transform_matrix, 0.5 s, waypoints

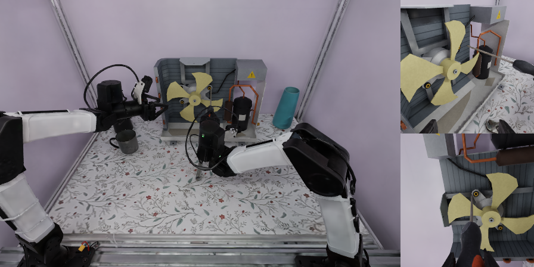R 413 -49 252, 100 -7 6, 7 8 -99, 28. L 456 142 278, 62 -76 -19, -77 -64 0, 60. Camera -176 -38 661, 77 4 -64, 4 -100 -1
right matrix: -0.068 0.066 0.996 0.413 -0.994 0.081 -0.073 -0.049 -0.086 -0.995 0.060 0.252; gripper: 0.028
left matrix: 0.120 -0.772 0.624 0.456 -0.146 -0.635 -0.758 0.142 0.982 0.000 -0.189 0.278; gripper: 0.060

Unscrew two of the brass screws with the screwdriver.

right matrix: -0.069 0.052 0.996 0.415 -0.996 0.058 -0.072 -0.047 -0.061 -0.997 0.048 0.246; gripper: 0.000
left matrix: 0.120 -0.772 0.624 0.455 -0.146 -0.635 -0.758 0.142 0.982 0.000 -0.189 0.278
